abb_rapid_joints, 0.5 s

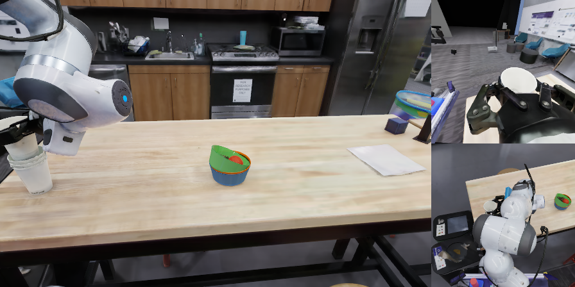R joints -36 -9 13 -145 68 94 37, 425 76 180, 15 93 -33, 99 -14 4, 78. Camera -65 -459 459, 87 8 -49, 11 -99 2
MoveAbsJ [-36.4,-8.9,13.1,-145.1,68.2,93.9,36.6], vmax, fine, tool0;
g_MoveTo 77.8;

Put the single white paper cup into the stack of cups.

MoveAbsJ [-36.1,-2.6,13.6,-144.8,69.0,96.8,31.1], vmax, fine, tool0;
g_MoveTo 77.1;
